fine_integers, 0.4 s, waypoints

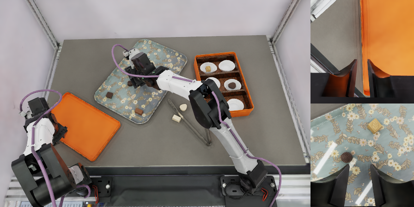R 478 120 46, 61 43 -66, 57 -82 0, 46. L 186 431 54, 22 35 -91, 84 -55 -1, 23. Camera -166 6 951, 49 3 -87, 0 -100 -4
47835,12038,4560,-25371,-8035,-11434,4570,18609,43115,5446,-25380,-13738,-5336,2257

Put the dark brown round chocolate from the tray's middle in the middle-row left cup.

48011,14898,5336,-24791,-7991,-12142,4563,18606,43112,5440,-25381,-13737,-5334,2217
